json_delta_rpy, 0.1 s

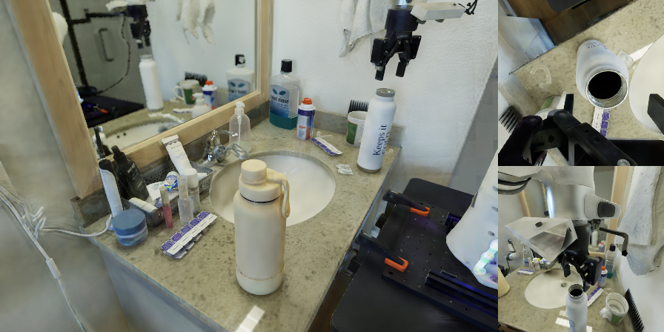R 313 -260 289, 0 0 -100, 43 90 0, 74. Camera 112 617 495, 53 -68 -51, -79 -61 -1

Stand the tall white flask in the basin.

{"arm": {"position": {"x": 0.0, "y": -0.4, "z": -12.2}}}
